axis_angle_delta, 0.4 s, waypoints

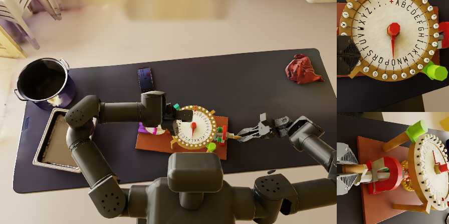R 344 -294 73, -6 72 -69, 97 -12 -21, 17. L 344 42 169, -3 -20 -98, -99 17 0, 0. Camera -47 52 1351, 39 2 -92, 1 -100 -2

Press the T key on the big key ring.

right rotation: -0.12 0.88 0.45 0.1; gripper: 1.3
left position: 0.1 0.0 1.3; rotation: -0.14 -0.97 0.19 0.3
